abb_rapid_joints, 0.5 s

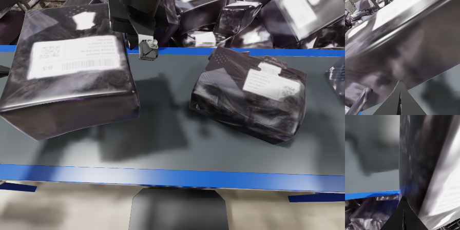R joints -94 4 86 -95 39 65 -32, 527 129 251, 14 41 -90, -31 88 35, 0. L joints 18 -75 -9 89 -8 -71 55, 463 388 226, 24 -88 -41, -89 -2 -46, 0. Torso joints 12. Base. Camera 217 26 469, 50 2 -87, 2 -100 -1
T_ROB_R: MoveAbsJ [-94.4,4.3,86.4,-95.3,39.5,65.4,-32.3], vmax, fine, tool0;
T_ROB_R: g_MoveTo 0.0;
T_ROB_L: MoveAbsJ [17.8,-75.4,-9.4,88.7,-7.7,-70.6,55.0], vmax, fine, tool0;
T_ROB_L: g_MoveTo 0.0;
Set_torso [12.2];
Set_base [0.0,0.0,0.0];

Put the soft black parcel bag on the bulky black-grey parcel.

T_ROB_R: MoveAbsJ [-94.6,2.3,85.0,-96.1,39.1,64.2,-32.5], vmax, fine, tool0;
T_ROB_L: MoveAbsJ [18.6,-74.9,-10.0,91.6,-5.8,-69.8,55.7], vmax, fine, tool0;
